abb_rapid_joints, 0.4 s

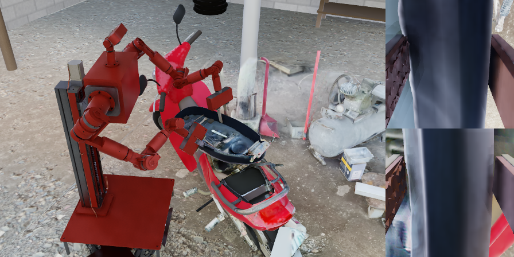R joints 138 -107 -144 -67 4 70 104, 465 58 692, 66 27 -70, -44 -61 -66, 45. L joints -132 -80 -77 82 -20 -108 30, 528 294 746, 21 -6 -98, 67 73 10, 37. Camera 548 -1556 1937, -9 82 -56, 99 11 0
T_ROB_R: MoveAbsJ [138.5,-106.7,-143.6,-66.5,3.7,70.1,104.4], vmax, fine, tool0;
T_ROB_R: g_MoveTo 44.5;
T_ROB_L: MoveAbsJ [-131.9,-79.7,-77.4,82.2,-19.8,-108.4,30.2], vmax, fine, tool0;
T_ROB_L: g_MoveTo 37.5;

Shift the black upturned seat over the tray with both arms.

T_ROB_R: MoveAbsJ [142.7,-105.5,-144.1,-65.8,9.0,69.9,101.2], vmax, fine, tool0;
T_ROB_R: g_MoveTo 0.0;
T_ROB_L: MoveAbsJ [-132.6,-80.1,-78.3,82.8,-18.9,-110.0,27.0], vmax, fine, tool0;
T_ROB_L: g_MoveTo 0.0;
